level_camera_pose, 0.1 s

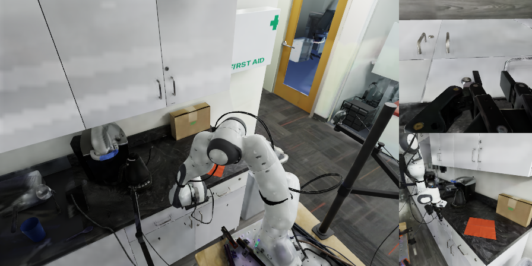R -86 1164 824, -15 98 10, -87 -8 -49, 31. Camera 1360, 0 61 80, 100 0 0
R478791456485598510413492451031

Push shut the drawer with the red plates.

done
